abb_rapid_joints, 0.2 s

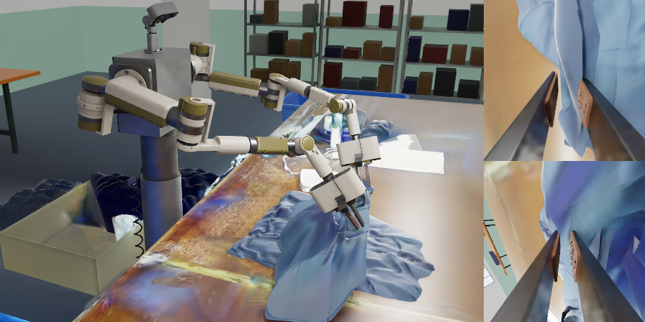R joints -14 81 -55 -128 -56 -38, 782 -174 141, 58 4 -81, -81 -7 -58, 11. L joints 9 78 -44 -92 57 60, 754 191 128, 31 -32 -90, -95 -6 -30, 20. Camera 940 -1679 883, -32 88 -34, 94 34 0
T_ROB_R: MoveAbsJ [-13.9,81.2,-54.5,-128.3,-56.1,-37.6], vmax, fine, tool0;
T_ROB_R: g_MoveTo 11.2;
T_ROB_L: MoveAbsJ [9.4,78.0,-43.6,-92.4,56.8,60.2], vmax, fine, tool0;
T_ROB_L: g_MoveTo 19.9;

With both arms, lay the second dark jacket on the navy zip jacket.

T_ROB_R: MoveAbsJ [-13.9,81.0,-54.7,-128.4,-55.7,-37.1], vmax, fine, tool0;
T_ROB_R: g_MoveTo 31.9;
T_ROB_L: MoveAbsJ [9.6,77.5,-44.5,-92.0,56.2,59.5], vmax, fine, tool0;
T_ROB_L: g_MoveTo 36.6;
